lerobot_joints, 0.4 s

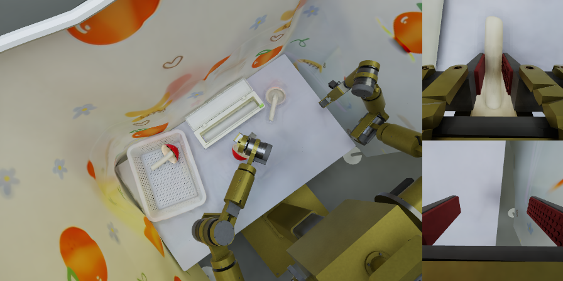R joints -59 84 -109 116 24 -144 -146, 402 -435 112, -3 -3 -100, -2 -100 3, 83. L joints -6 108 27 -49 -121 61 18, 476 -33 50, 1 -22 -97, -98 -21 4, 21. Camera 437 210 1334, 12 -9 -99, -62 -79 0
{"right_j1.pos": -59.0, "right_j2.pos": 83.7, "right_j3.pos": -108.8, "right_j4.pos": 115.7, "right_j5.pos": 24.0, "right_j6.pos": -143.7, "right_j7.pos": -146.5, "right_grip.pos": 100, "left_j1.pos": -6.0, "left_j2.pos": 108.1, "left_j3.pos": 27.4, "left_j4.pos": -49.4, "left_j5.pos": -120.8, "left_j6.pos": 60.6, "left_j7.pos": 18.3, "left_grip.pos": 25}

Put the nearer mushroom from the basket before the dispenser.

{"right_j1.pos": -59.0, "right_j2.pos": 83.7, "right_j3.pos": -108.8, "right_j4.pos": 115.7, "right_j5.pos": 24.0, "right_j6.pos": -143.7, "right_j7.pos": -146.5, "right_grip.pos": 100, "left_j1.pos": -5.4, "left_j2.pos": 108.2, "left_j3.pos": 27.4, "left_j4.pos": -48.9, "left_j5.pos": -120.6, "left_j6.pos": 60.7, "left_j7.pos": 18.2, "left_grip.pos": 0}
